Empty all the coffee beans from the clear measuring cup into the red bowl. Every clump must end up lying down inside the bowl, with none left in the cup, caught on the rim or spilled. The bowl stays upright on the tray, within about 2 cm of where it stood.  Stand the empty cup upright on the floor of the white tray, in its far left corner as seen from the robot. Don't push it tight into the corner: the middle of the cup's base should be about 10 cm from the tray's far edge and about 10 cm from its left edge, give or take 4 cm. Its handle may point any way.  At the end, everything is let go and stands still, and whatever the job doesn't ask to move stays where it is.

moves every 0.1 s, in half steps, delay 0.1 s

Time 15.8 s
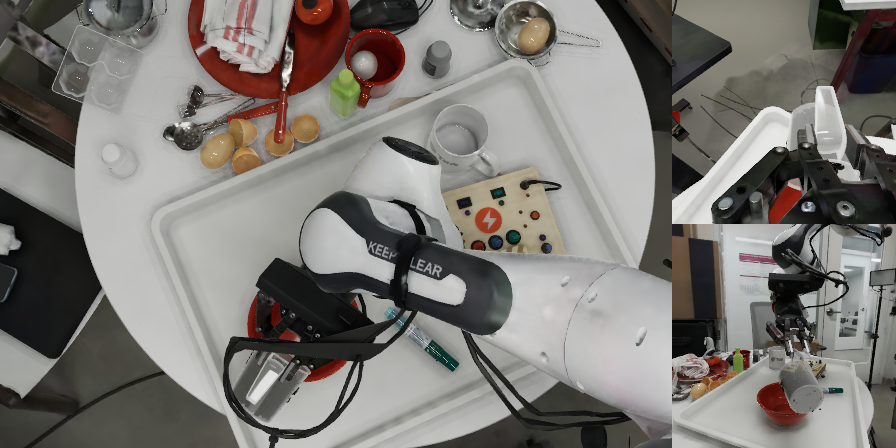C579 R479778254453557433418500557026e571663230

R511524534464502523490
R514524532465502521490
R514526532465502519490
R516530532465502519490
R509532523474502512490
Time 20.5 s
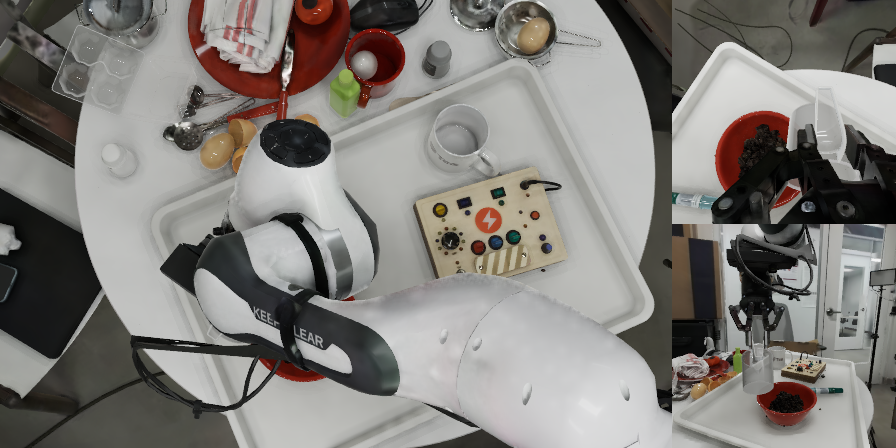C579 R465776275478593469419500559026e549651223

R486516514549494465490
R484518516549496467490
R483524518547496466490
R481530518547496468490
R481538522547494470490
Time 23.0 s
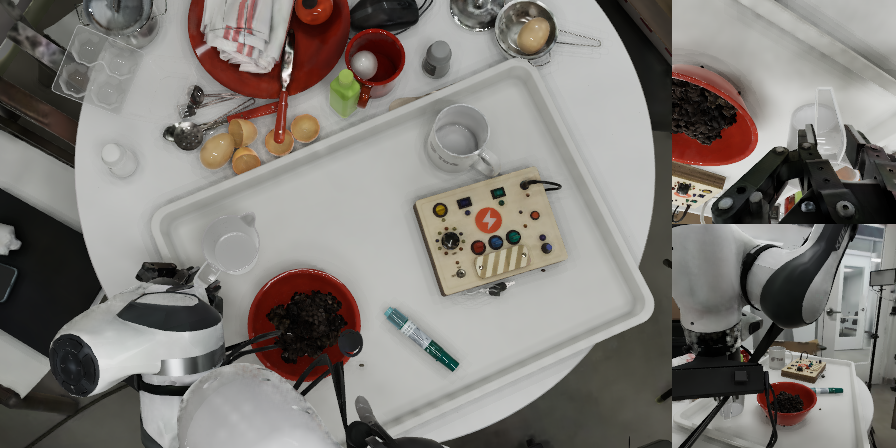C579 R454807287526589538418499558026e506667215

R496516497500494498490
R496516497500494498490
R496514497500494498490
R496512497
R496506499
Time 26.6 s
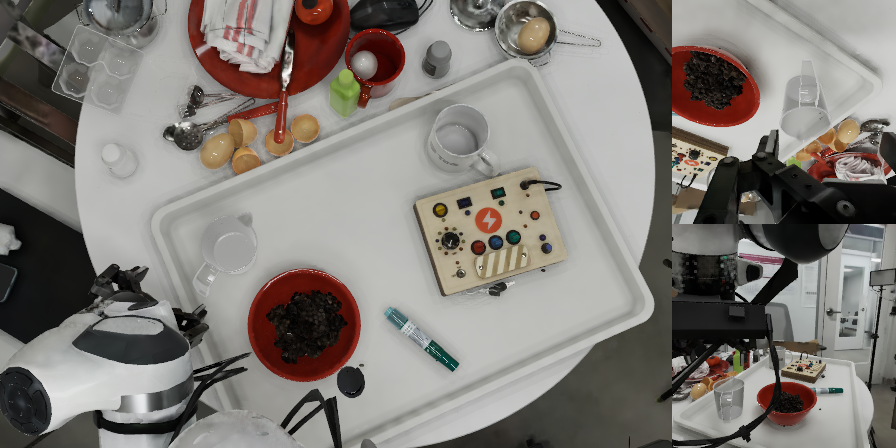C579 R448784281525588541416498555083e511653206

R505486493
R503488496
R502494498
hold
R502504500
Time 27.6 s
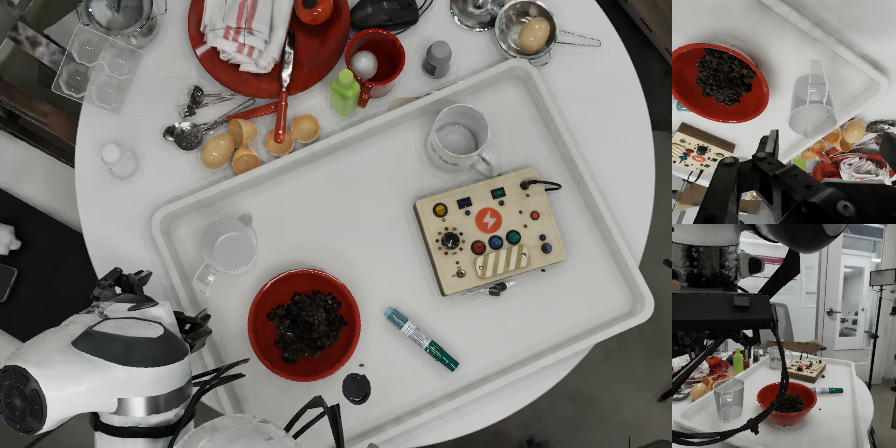C579 R449782280526588539416501555083e512651206

R496502501
R498502502
R498502502
R498502502
R498502502
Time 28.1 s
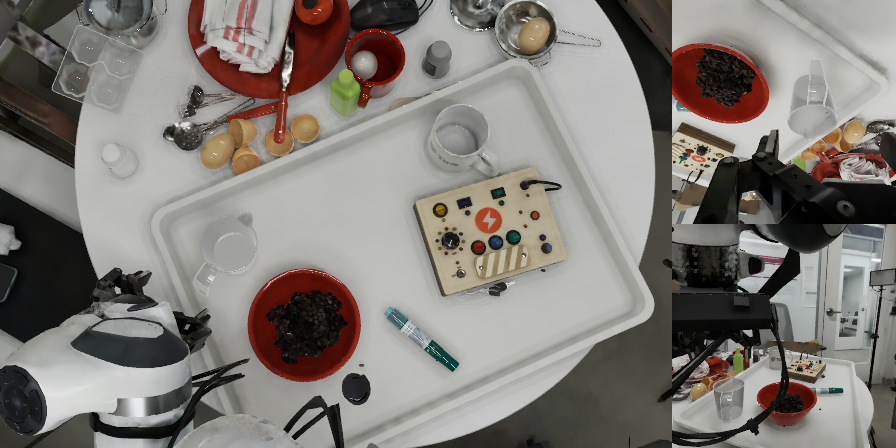C579 R449782280526588539416501555083e512651206

R498502502
R498502502
R498502502
R498502502
R498502502
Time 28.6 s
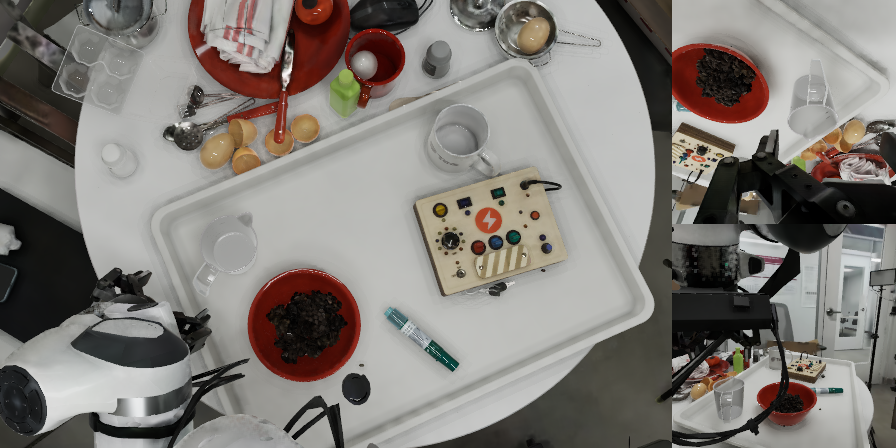C579 R449782280526588539416501555083e512651206

R498502502
R498502502
done
